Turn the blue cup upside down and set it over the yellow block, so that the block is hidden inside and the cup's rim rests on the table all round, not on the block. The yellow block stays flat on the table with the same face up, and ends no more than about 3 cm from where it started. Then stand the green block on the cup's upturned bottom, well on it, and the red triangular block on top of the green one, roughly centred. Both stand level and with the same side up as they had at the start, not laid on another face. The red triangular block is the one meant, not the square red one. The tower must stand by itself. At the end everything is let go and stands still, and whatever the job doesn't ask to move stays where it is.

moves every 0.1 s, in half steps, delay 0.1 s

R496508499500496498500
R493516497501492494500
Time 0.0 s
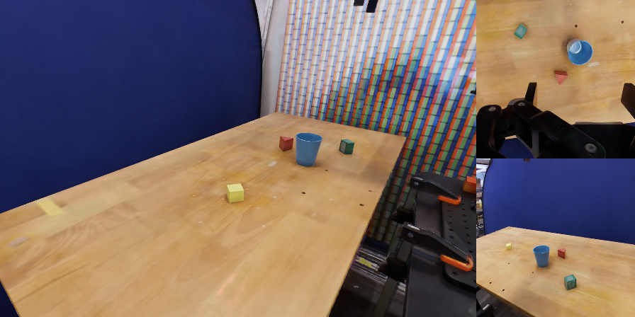C525 R579483434494600498432495427088e646408333

R485536492500480486500
R478554491501470480500
R472572490502462473500
R468580491503458469500
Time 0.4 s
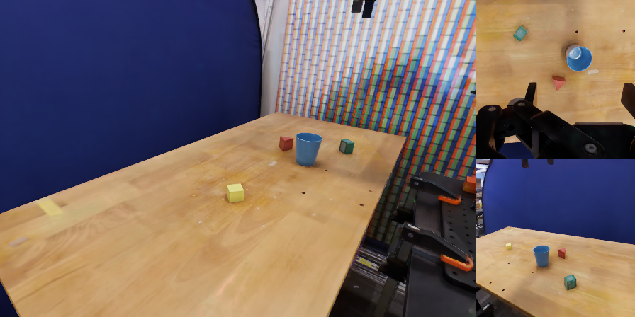C525 R577488432500600497438498422088e644408335

R467584493505454469500
R465584493505452469500
R467582495503452469500
R467580495503454469500
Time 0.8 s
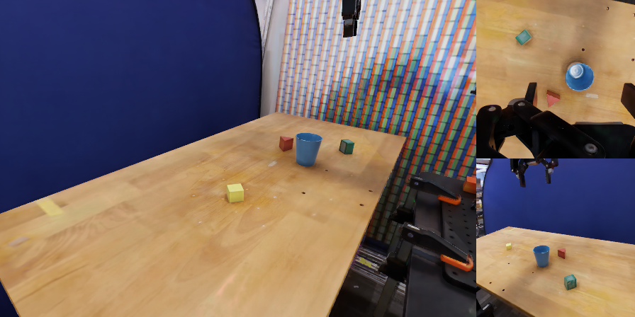C525 R572501429516599500457507410088e637408340

R467580497503454469500
R467580497503452469500
R465580497503452469500
R465580497503452469500
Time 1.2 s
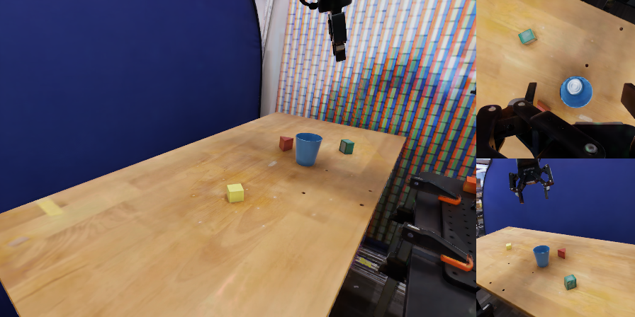C525 R567513427531595506480513403088e628409345

R465580497501452469500
R463580497502452471500
R463578497502454471500
R461578498502454471500
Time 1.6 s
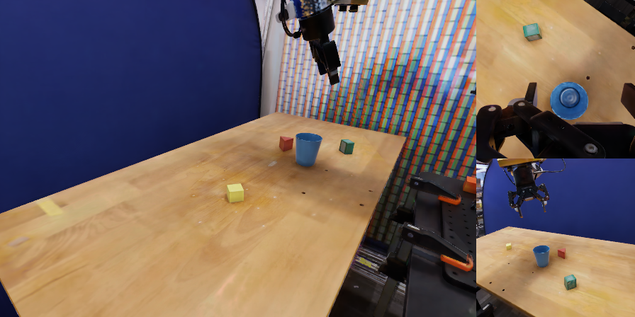C525 R562526424544589515505515401088e618412349

R460578500501454469500
R456578501501452469500
R454578501501452469500
R452578501501452469500
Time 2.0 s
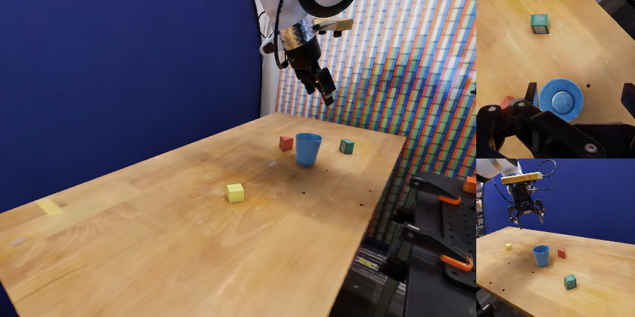C525 R558538422552581527529513405088e608417352

R454574501502456471500
R456568503502460473500
R462554506501466478500
R467544507501472482500
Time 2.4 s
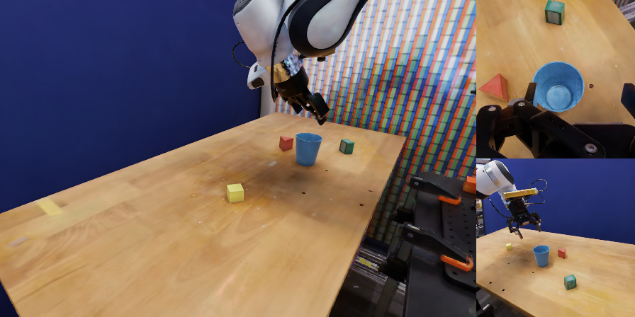C525 R553549420556573539550508414088e598423354

R471534508500476484500
R475526510500480486500
R477520508500482488500
R481516507500484490500
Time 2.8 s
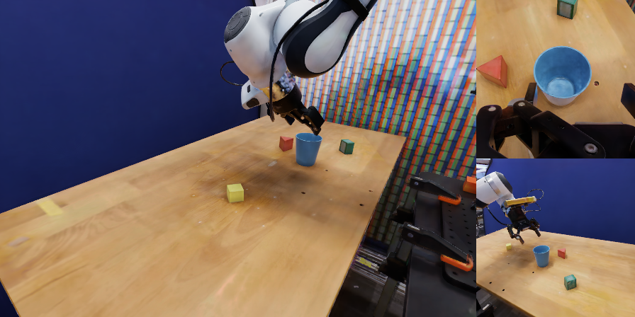C525 R550556420557569545560504420088e592427355

R483510507501488492500
R485508506501488492500
R485508506501488492500
R484510504501488492500
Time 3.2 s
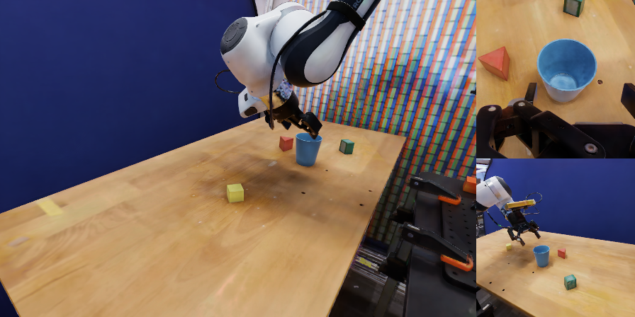C525 R548558419557567548564502423088e589429356

R486506504501490494500
R489502506501494494500
R491498505501496496500
R493496507
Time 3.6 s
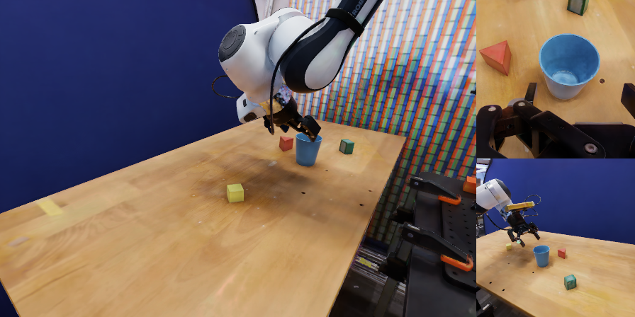C525 R547560419556566550566500425088e588430356

R495494507
R495492507
R497494505
R498496502
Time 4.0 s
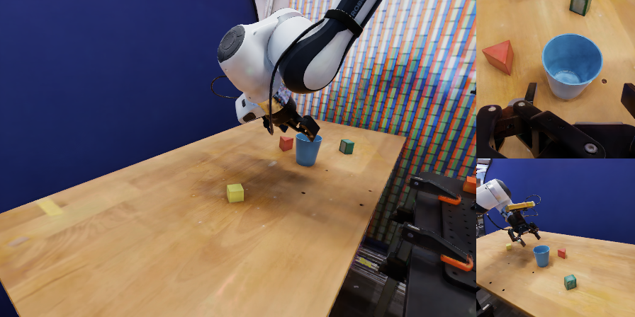C525 R547560420556565551567500426088e588431356

hold
hold
hold
hold
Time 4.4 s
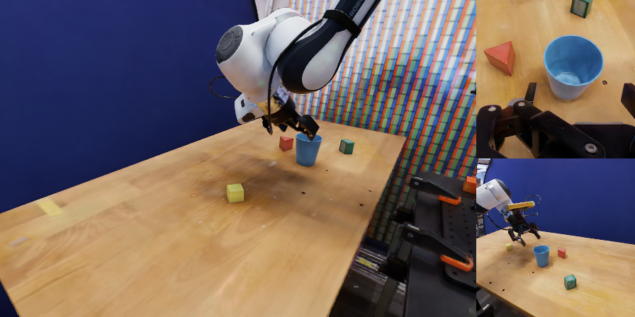C525 R546560420557564551567500426088e587431356

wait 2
R505504505
R511510508
R523526519
R534540527
R542550534
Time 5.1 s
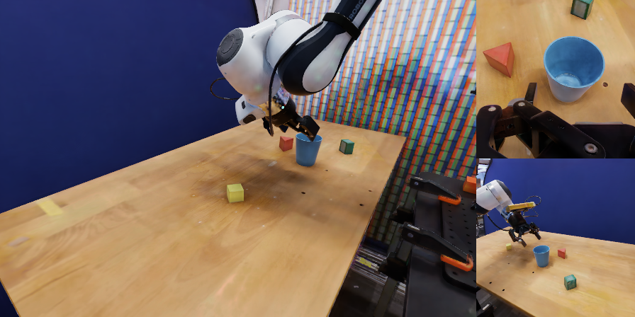C525 R548561421557563552568499426088e587432357

R539556533
R534552527499500506500
R523540517499500508500
R518534511501500508500
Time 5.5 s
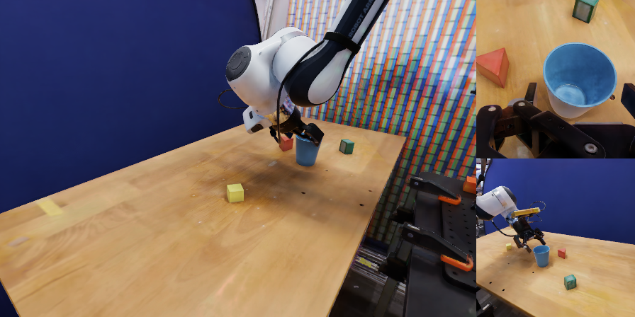C525 R553567426559562552568497426088e586434360

R515528508501502508500
R513526506501502508500
R513528508500502510500
R513528508500502510500
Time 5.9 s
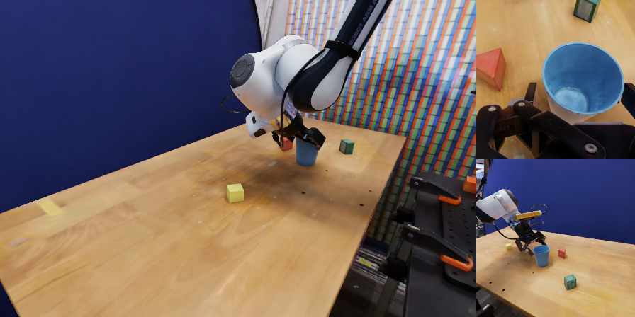C525 R555570427559562552568497426088e585436361

R513522506500502510500
R513522506501502508500
R513522506501502508500
R509520505501500508500
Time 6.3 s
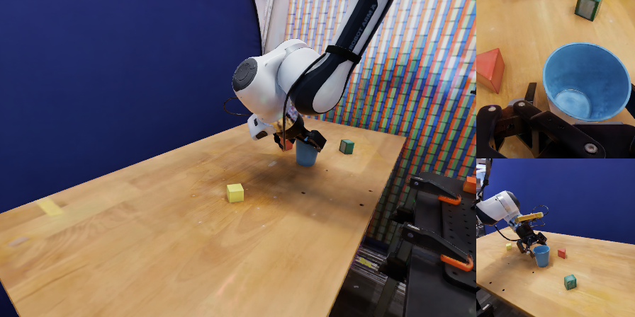C525 R556572429559562551568497426088e585437362

R507518503501500508500
R506514501500502510500
R504512499500502510500
R504510499500502510500
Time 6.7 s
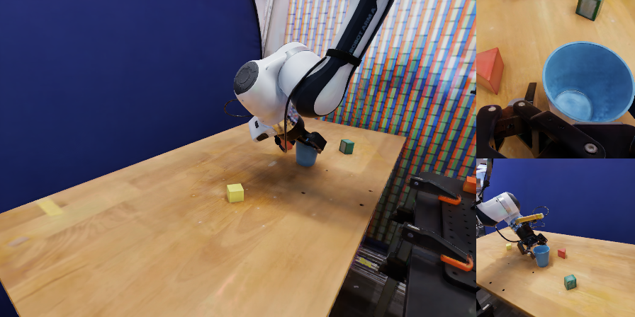C525 R557573429559562552568497427088e584437362

R506510499499502508500
R506506499501502506500
R506502497
R502498498
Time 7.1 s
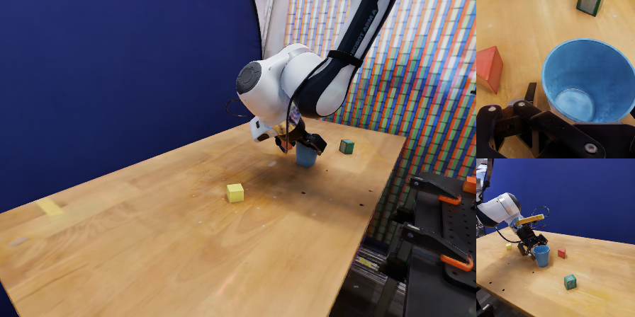C525 R557574430557564551567499426088e584437362

R502496498
R500494498
R500492500
R500494500
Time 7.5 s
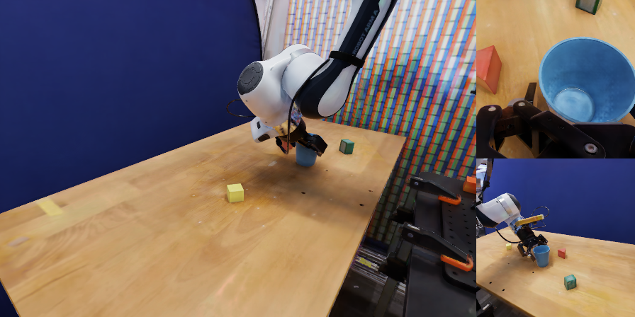C525 R557575429557564551567500426088e584437362

R500496500
hold
hold
hold
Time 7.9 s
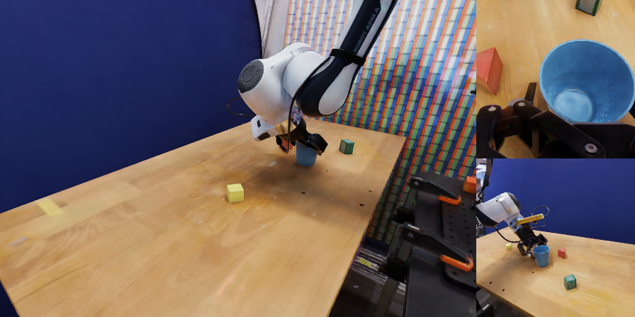C525 R557574429557564551567500426088e585436362

R500500500500500500460
R500500500500500500460
R500500500500500500460
R500500500500500500460
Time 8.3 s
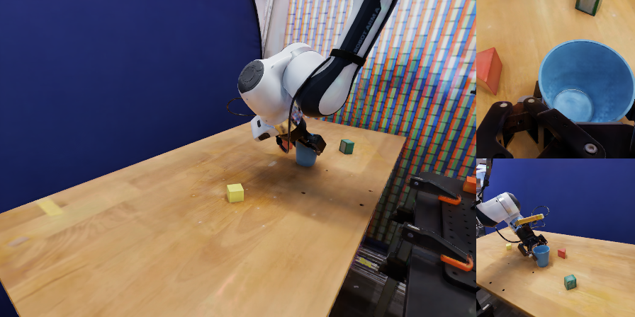C525 R557574429557564551567500426074e585436362

R500500500500500500460
R500500500500500500460
R500500500500500500460
hold
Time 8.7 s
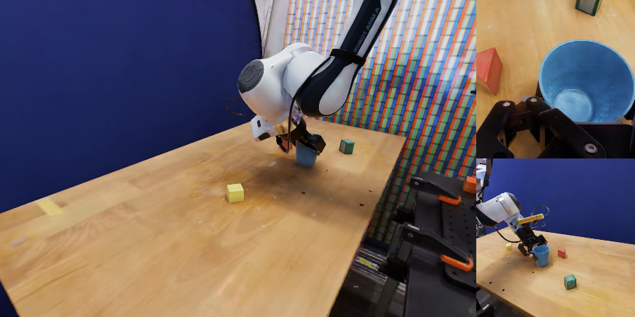C525 R557574429557564551567500426072e585436362

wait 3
R498494498497500505490
R496488499491500507490
R491482493483500519490
R490478487474500526490
R489480479465502534490
R488482472459502538490
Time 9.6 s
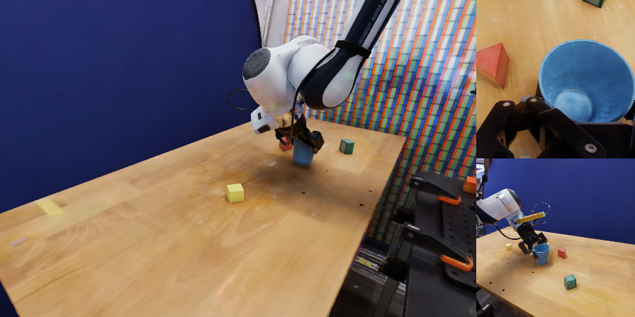C525 R555573429550572548568502427072e589433362

R483486466457502539490
R480490463458500541490
R478496459458500541490
R476500459458500541490
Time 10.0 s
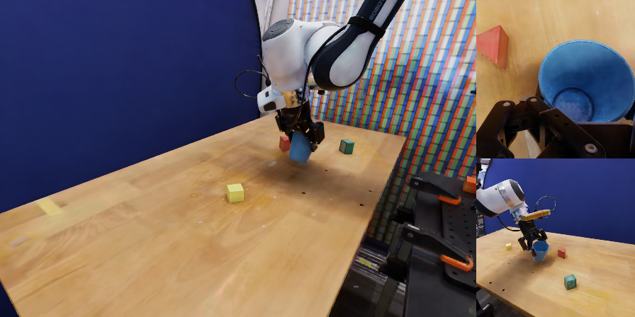C525 R552571426533589532567502426072e598426364

R474502459460500540490
R472502462460498540490
R470504462460498540490
R468504462460498540490
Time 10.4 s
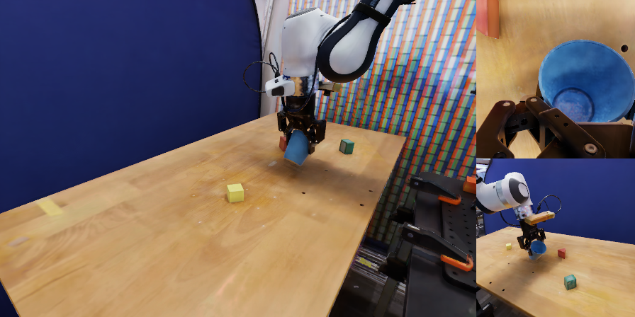C525 R548572421513598513567501426072e605424367

R469504466460498542490
R467506469462498542490
R465512471462498544490
R464518473460500544490
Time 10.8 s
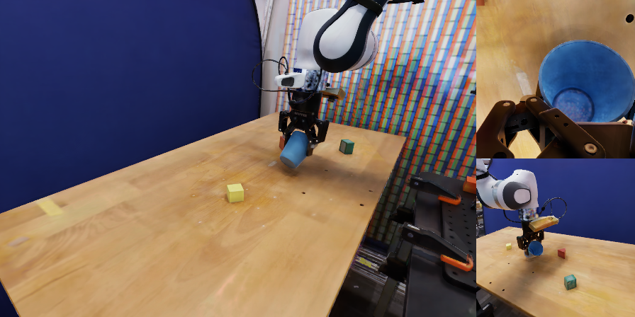C525 R545572416494600494567500426072e613424373

R460522476462500544490
R459522480464500542490
R457518486471500537490
R456514490474500532490
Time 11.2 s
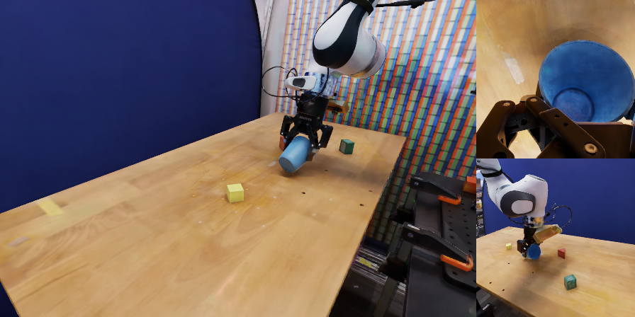C525 R544575412477595478567499426072e621427382

R453512495476500532490
R453508495476502530490
R455506499480502527490
R460506502481502523490
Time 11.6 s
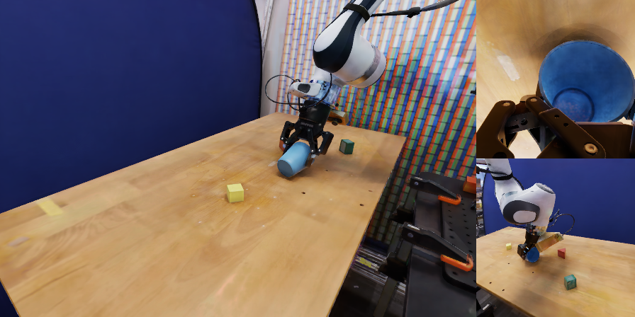C525 R542578411467589469567499426072e627432390

R464500503487500518490
R466498501488500514490
R468494501490500512490
R472494500491500509490
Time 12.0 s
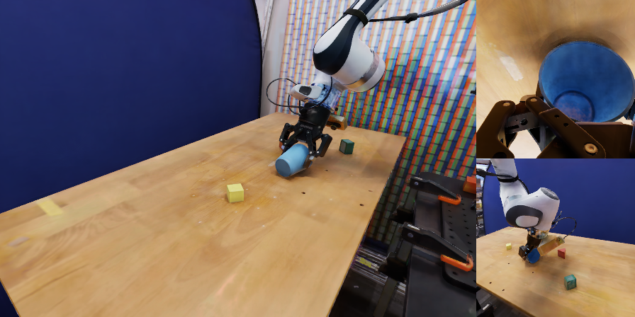C525 R541579411463587467567500426072e630436393

R472496500491500509490
R474496500491500509490
R478496499491500509490
R484496502495500507490
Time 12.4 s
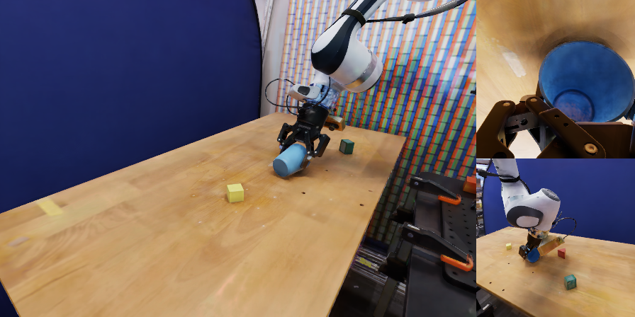C525 R539579411461585465567500426072e630437394

R492496503
hold
hold
R504498499
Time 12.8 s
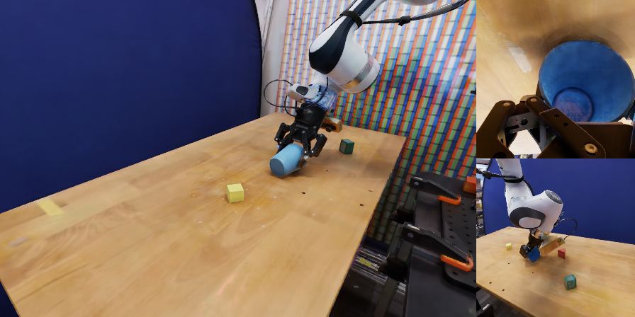C525 R537579411458583463567501426072e631438396

R504498497
R504498499
R504498499
R504498497
R504498499
R504498497
R504498497
R504498497500500498517
R504498499500500498517
R504498499500500498517
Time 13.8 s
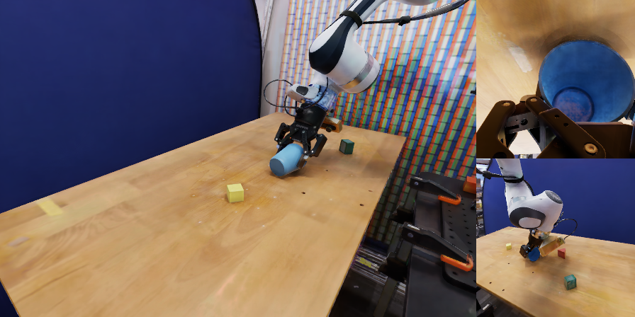C525 R537579411458583463567501426076e631438396

R504498499500500498510
hold
hold
hold
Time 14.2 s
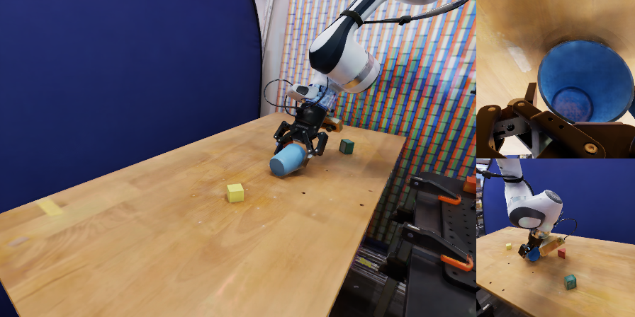C525 R537578411458583463567501426089e631438396

hold
hold
hold
hold
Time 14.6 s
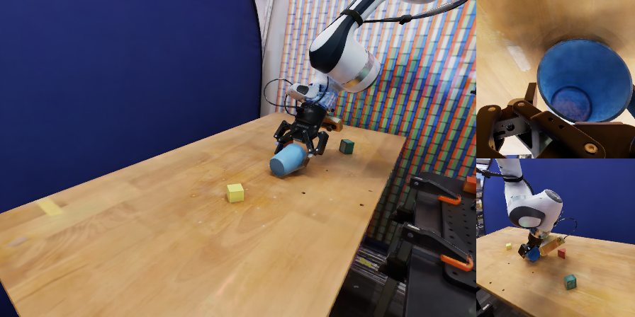C525 R538578411459583463567501426089e631438395

hold
R500502500503500495500
R500502502507500491500
R500502502517500481500
R500500502524500474500
